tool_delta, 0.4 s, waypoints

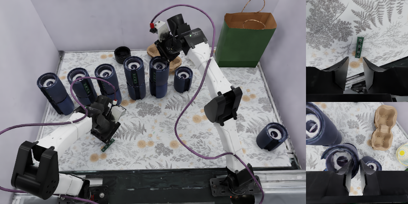R 28 720 689, -50 72 48, 66 -5 75, 16. L -230 894 388, 9 97 21, 83 4 -55, 34. Camera 952, -2 84 54, 100 3 0

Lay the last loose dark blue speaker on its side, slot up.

R502500498500500500519 L504504516496504509499
